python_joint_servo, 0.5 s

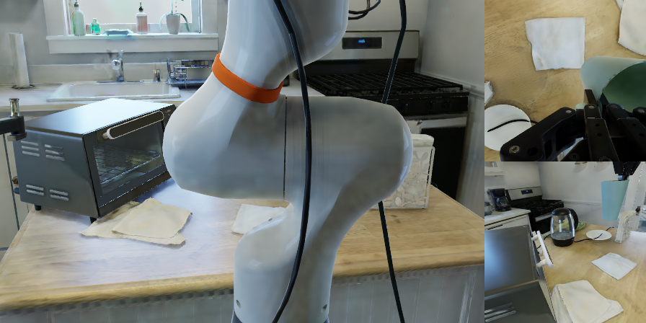R joints 1 -6 -1 -113 7 107 3, 527 29 342, 1 12 -99, 8 99 12, 3. Camera -501 -3 468, 95 9 -31, 10 -100 0
arm.servo_j([0.009, -0.110, -0.013, -1.978, 0.126, 1.865, 0.048])
arm.gripper.move(0.003)

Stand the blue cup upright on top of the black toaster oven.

arm.servo_j([0.070, -0.054, 0.059, -1.883, 0.141, 1.842, 0.182])
arm.gripper.move(0.000)
